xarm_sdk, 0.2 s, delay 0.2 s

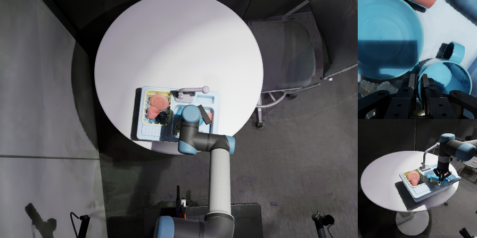R 576 19 83, -9 -4 -100, -89 -44 10, 5. Camera 413 88 1475, 15 -1 -99, -5 -100 0
arm.set_servo_cartesian([576.0, 19.3, 82.6, 174.3, 0.2, -63.7])
arm.set_gripper_position(53)

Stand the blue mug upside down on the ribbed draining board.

arm.set_servo_cartesian([575.8, 19.3, 99.1, 174.3, 0.2, -63.6])
arm.set_gripper_position(2)
